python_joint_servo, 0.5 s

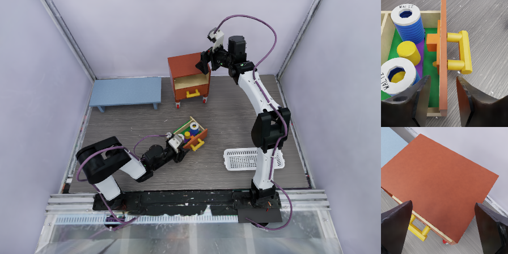R joints 13 117 113 -14 -32 -10, 551 -83 304, 65 71 -26, 74 -67 1, 76. L joints -53 98 16 70 -3 0, 237 6 64, 63 -75 -21, -77 -64 0, 34. Camera -164 -24 929, 51 0 -86, -1 -100 -1
right.servo_j([0.224, 2.040, 1.979, -0.251, -0.566, -0.183])
right.gripper.move(0.076)
left.servo_j([-0.920, 1.717, 0.275, 1.227, -0.046, -0.002])
left.gripper.move(0.034)

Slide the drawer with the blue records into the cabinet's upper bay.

left.servo_j([-0.919, 1.714, 0.286, 1.232, -0.044, -0.005])
